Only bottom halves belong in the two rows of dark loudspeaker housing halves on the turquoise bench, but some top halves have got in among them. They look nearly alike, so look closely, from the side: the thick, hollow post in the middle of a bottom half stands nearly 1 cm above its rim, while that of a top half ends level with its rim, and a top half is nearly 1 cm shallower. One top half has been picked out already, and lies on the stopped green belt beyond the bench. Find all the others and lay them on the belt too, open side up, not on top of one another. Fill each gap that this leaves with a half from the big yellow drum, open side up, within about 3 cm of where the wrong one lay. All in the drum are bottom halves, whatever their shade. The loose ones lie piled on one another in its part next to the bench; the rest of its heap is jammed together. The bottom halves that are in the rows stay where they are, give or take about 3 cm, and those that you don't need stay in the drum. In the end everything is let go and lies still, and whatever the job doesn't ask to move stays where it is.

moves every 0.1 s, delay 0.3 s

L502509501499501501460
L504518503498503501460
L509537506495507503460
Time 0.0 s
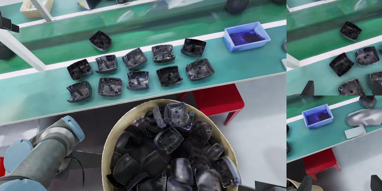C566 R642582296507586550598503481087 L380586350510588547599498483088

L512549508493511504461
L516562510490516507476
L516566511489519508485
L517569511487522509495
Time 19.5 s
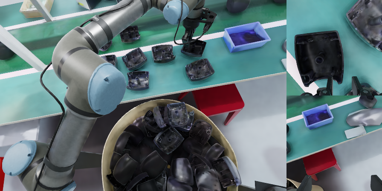C566 R642582296507586550598503481087 L545666388506600497450500413033

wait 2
L501509499
L501519498
L502530497
L502535497
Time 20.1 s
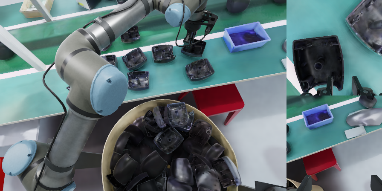C566 R642582296507586550598503481087 L546666388506600497450501414033

L502531498
L501526498
L501518498
L501514499
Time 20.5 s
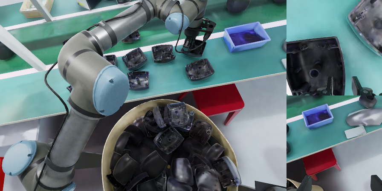C566 R642582296507586550598503481087 L547678387506600497450501414033

L501508499
L500504499
hold
hold
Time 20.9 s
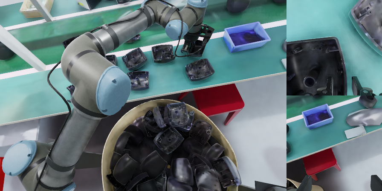C566 R642582296507586550598503481087 L547682387506600497450501414033

hold
hold
L500500500500499500468
L500500500500499500468
L500500500500500500468
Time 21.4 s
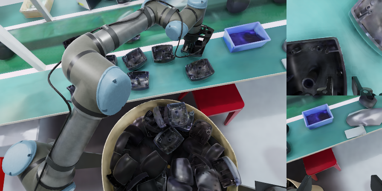C566 R642582296507586550598503481087 L547683387506600497450500413032

L500500500500500500484
L500495500500500500490
L500491500500500500490
L500480500500500500490
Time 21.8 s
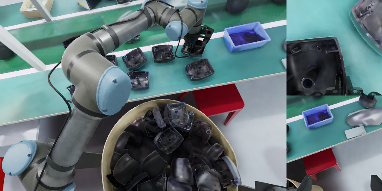C566 R642582296507586550598503481087 L547683387506600497450500413010

L501470501
L501467501
L501470501
L500482500
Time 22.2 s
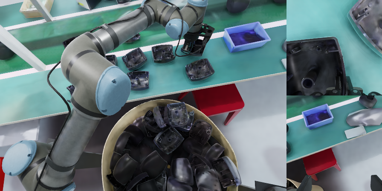C566 R642582296507586550598503481087 L547678386506600497450500413010

L500490500
L500497500
L501497501
L501498501
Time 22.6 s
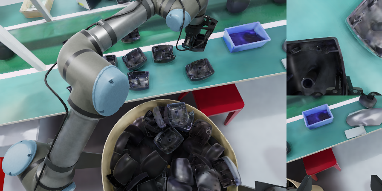C566 R642582296507586550598503481087 L547671386506600497450500413010

L501498500
hold
hold
hold
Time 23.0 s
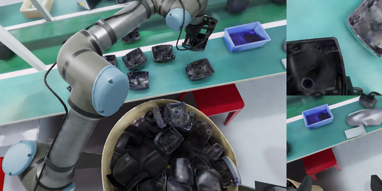C566 R642582296507586550598503481087 L547671387506600497450500413010

hold
L493495506
L485492512
L467492526
L455496535
L444500544
L441502546
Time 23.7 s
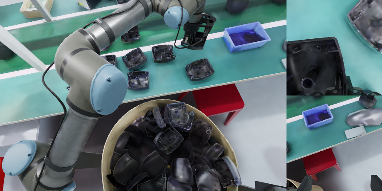C566 R642582296507586550598503481087 L542669390506600497450500413010

L439504548
L440505548
L441510547
L442514546
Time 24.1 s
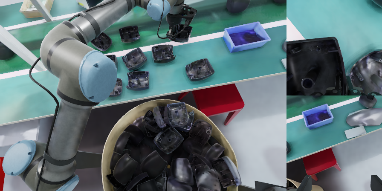C566 R642582296507586550598503481087 L519669409506600497450500413010

L451520538
L460524530
L476525518
L484526511
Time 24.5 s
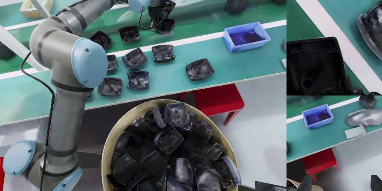C566 R642582296507586550598503481087 L501673424507600497450501413010

L493522504
L496519502
L499514500
L499512500
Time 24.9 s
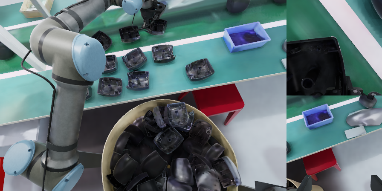C566 R642582296507586550598503481087 L495681429507600497450501413010

L499508500
L499506500
L499504499
L499503499
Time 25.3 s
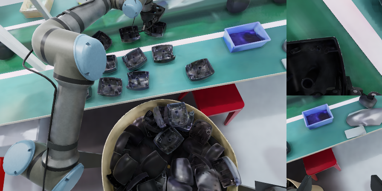C566 R642582296507586550598503481087 L495684429507600497450501413010

L499503499
L499502500
L499502500
L499502500
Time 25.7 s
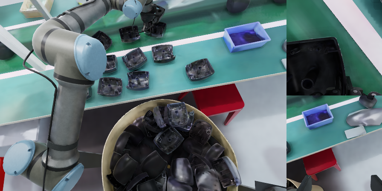C566 R642582296507586550598503481087 L495684429507600497450501413010

L499502500
L499502500500500500534
L499502500500500500534
L499501500500500500534
L500499500500500500523
L499492500500500500511
L499485501
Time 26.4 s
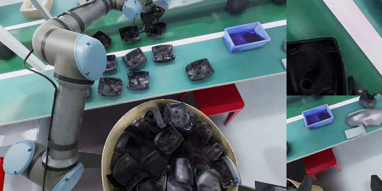C566 R642582296507586550598503481087 L494685429507600497450501413033

L498474501
L498466502
L501471488500500499500
L505479476
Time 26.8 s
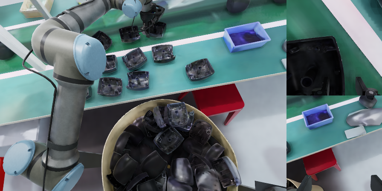C566 R642582296507586550598503481087 L494681429506600497450500413044

L511488453499500498500
L515490440498501498500
L517493429498501497500
L518494428498501497500
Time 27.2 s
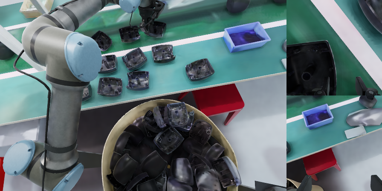C566 R642582296507586550598503481087 L496673418508600495450500413044

L518495426498500497500
L518496426497501497500
L518497426497501497500
L518497427497501496500
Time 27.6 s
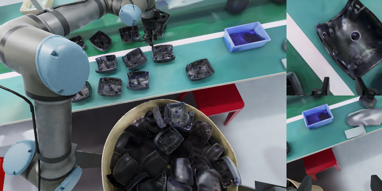C566 R642582296507586550598503481087 L501672391511599492450499414044

L518497426497500496500
L518498426497501496500
L518498426497501497500
L518499427497501497500
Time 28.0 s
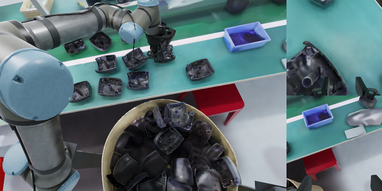C566 R642582296507586550598503481087 L507672365515598488449497414044

L518500427497500497500
L518501427497501497500
L517504428497501497500
L517506431498501498500
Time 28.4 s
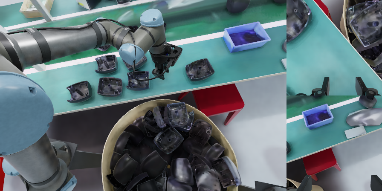C566 R642582296507586550598503481087 L513672341518597484448496415044

L514512447
L512515462499500499500
L507520480
L505523488
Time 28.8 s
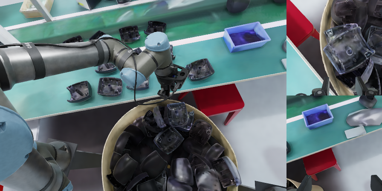C566 R642582296507586550598503481087 L519674317520596481447494415044

L502515496
L501507498
hold
hold
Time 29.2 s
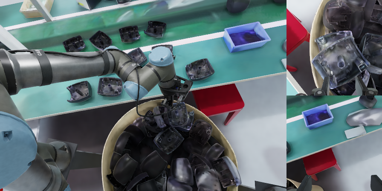C566 R642582296507586550598503481087 L521681312521596480447494415044

L502509497
L504518494500499500500
L508533491500497501500
L510542489500496501500
L510543490499497501500
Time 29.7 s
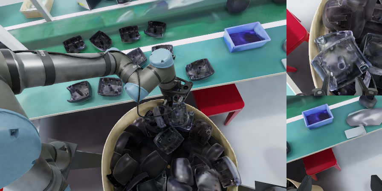C566 R642582296507586550598503481087 L522686311521596480448494415044

L507537492
L505527494
L505521495
L504514496
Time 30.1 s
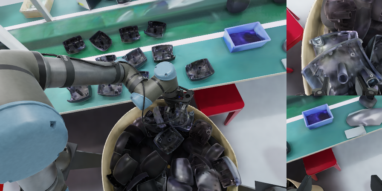C566 R642582296507586550598503481087 L525699308521596480451493413044

L503511497
L502505499
L501502499
hold
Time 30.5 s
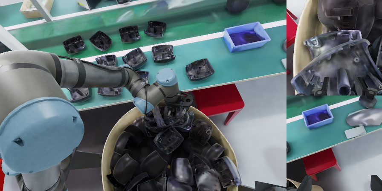C566 R642582296507586550598503481087 L526705306521596480451493413044

hold
L501500500501500500460
L501500500501500500460
L500499500500500500460
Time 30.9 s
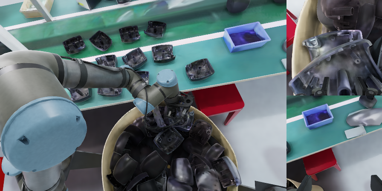C566 R642582296507586550598503481087 L526706306521596480451493413044

L499499500500500500473
L499496500500500500482
L499492501500500500482
L499483501500500500482
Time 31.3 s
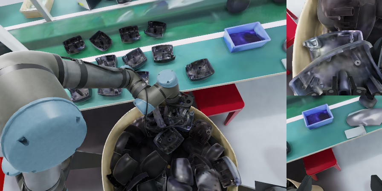C566 R642582296507586550598503481087 L526705306521596480451493413018

L499477502
L499465504
L498459505
L499462505
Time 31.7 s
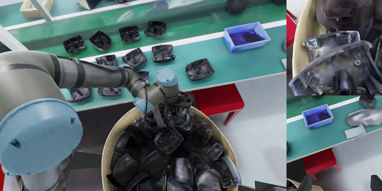C566 R642582296507586550598503481087 L526700306521596480451493413018

L499471504
L500485503
L500492502
L501498501
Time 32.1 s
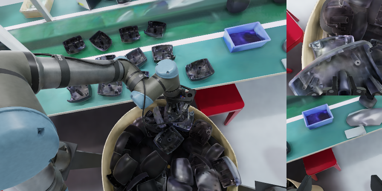C566 R642582296507586550598503481087 L525688307521596480451493413018

hold
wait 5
L499492503501500501490
L499483506
L495476523505500503490
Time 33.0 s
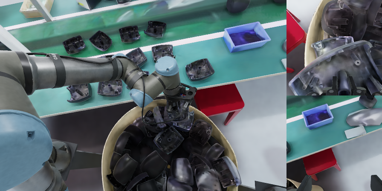C566 R642582296507586550598503481087 L525687307521596481451493413018

L492475538507500505490
L488482558511500507490
L487490565512500508490
L487499567512500508490
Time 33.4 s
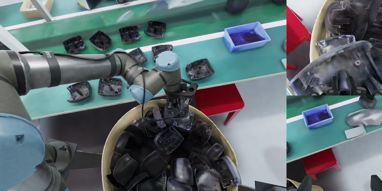C566 R642582296507586550598503481087 L523679317517598487451497413018

L487502563510500508490
L489504551507500505490
L491505542505500504490
L494507529503500502490
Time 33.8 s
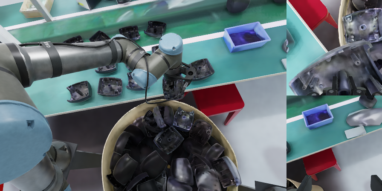C566 R642582296507586550598503481087 L519677340508600502451505413018

L495508523
L497511511
L498512505
L500512500
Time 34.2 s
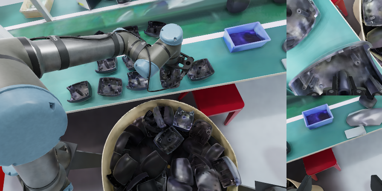C566 R642582296507586550598503481087 L517678351505600506451508413018

L499511499
L499508499
L499505499
L499503499
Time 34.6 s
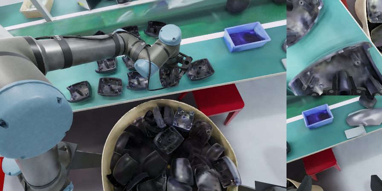C566 R642582296507586550598503481087 L517681352506600506451508413018

L499503499
L499503499
L499503499
L499502499
L499502499
hold
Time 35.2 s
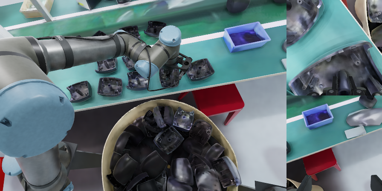C566 R642582296507586550598503481087 L517682352505600506451508413018

hold
L499501500499500500526
L499501500499500500526
L499501500500500500526
L500500500500500500517
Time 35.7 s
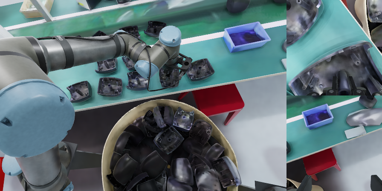C566 R642582296507586550598503481087 L517682352505600506451508413018

L500492500500500500505
L500485499
L499471495
L498462489
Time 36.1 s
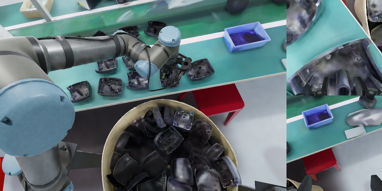C566 R642582296507586550598503481087 L517681352505600505450507413044

L497465468
L497475450
L496491432500500499500
L496500429500500498500
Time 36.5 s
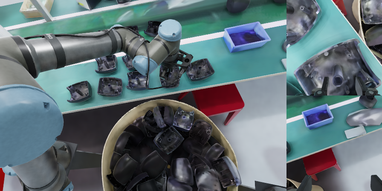C566 R642582296507586550598503481087 L516671348505600505451507413044

L495510426499500497500
L496513427
L497517427499500498500
L497519428499500498500
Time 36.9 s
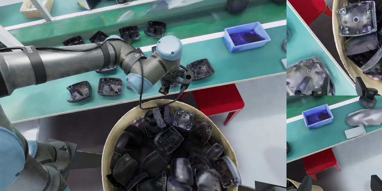C566 R642582296507586550598503481087 L514671322507600504451507413044

L497524430
L497527431499500497500
L499533439
L499538446
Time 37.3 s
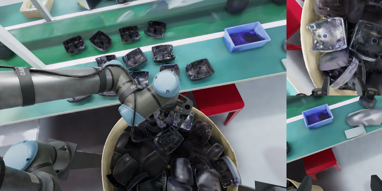C566 R642582296507586550598503481087 L512678295509600503451507413044

L501535467
L501529483
L501515497
L501507498
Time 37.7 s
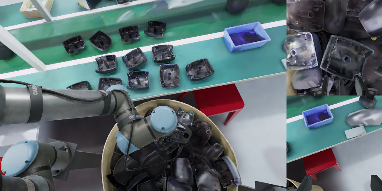C566 R642582296507586550598503481087 L512692275511599502451507413044

hold
hold
hold
hold
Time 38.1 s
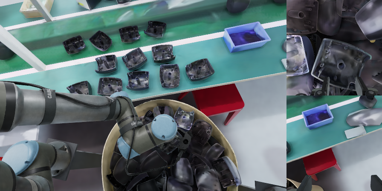C566 R642582296507586550598503481087 L512695275511599502451507413044

L501508501
L501516501499500499500
L502531501
L503540500498500498500
L503541500
L503534500
L502525500
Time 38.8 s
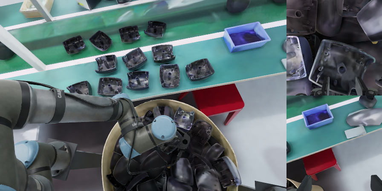C566 R642582296507586550598503481087 L513704275512599501451507413044

L503520500
L502514500
L502511500
L501505500
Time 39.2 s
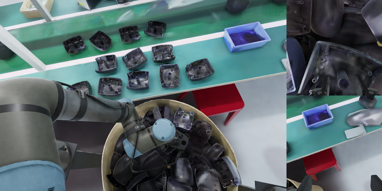C566 R642582296507586550598503481087 L514715275513599500451507413044

L500502500
hold
hold
L500500500500500500460
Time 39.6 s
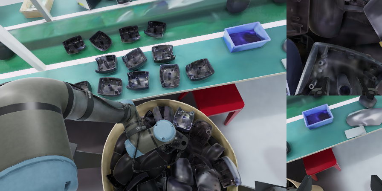C566 R642582296507586550598503481087 L515717275513599500451507413044

L500500500500500500460
L500500500500500500460
L500499500500500500472
L500496500500500500483
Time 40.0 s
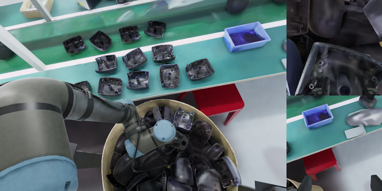C566 R642582296507586550598503481087 L515717275513599500451507413023

L500492500500500500483
L500483500500500500483
L500478499
L501467499
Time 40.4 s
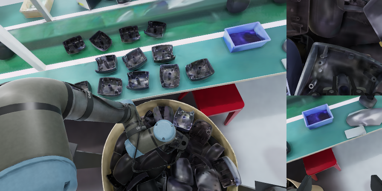C566 R642582296507586550598503481087 L515716275513599500451507413018

L501460498
L502462499
L502471499
L501486500
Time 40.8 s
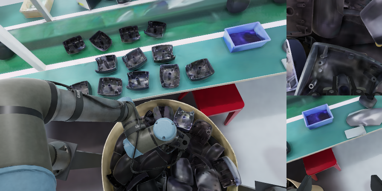C566 R642582296507586550598503481087 L515704274513599500451506413018

L501493500
hold
hold
L501488501
